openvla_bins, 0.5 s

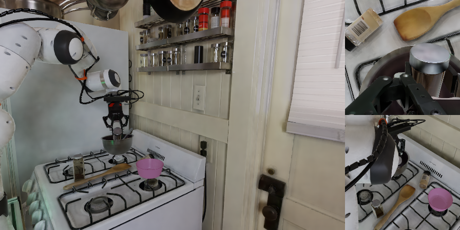R -289 93 1057, 15 95 -26, -94 6 -34, 42. Camera 463, 2 -98 -18

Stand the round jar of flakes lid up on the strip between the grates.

128 127 128 128 128 129 5
